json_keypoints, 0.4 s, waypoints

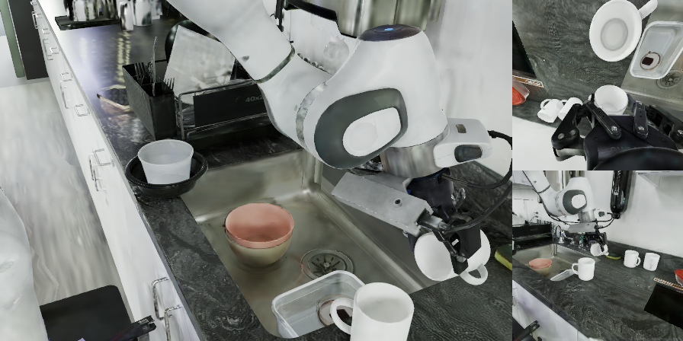R 576 -125 257, 29 -15 -94, -9 98 -19, 70. Camera 86 -514 727, 39 77 -50, 89 -45 0
{"arm": {"points": [541.2, -106.7, 370.2, 580.6, -168.8, 265.3, 572.3, -80.9, 248.6]}}

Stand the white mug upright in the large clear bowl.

{"arm": {"points": [537.9, -27.5, 380.0, 563.9, -92.4, 279.4, 541.3, -52.8, 260.1]}}
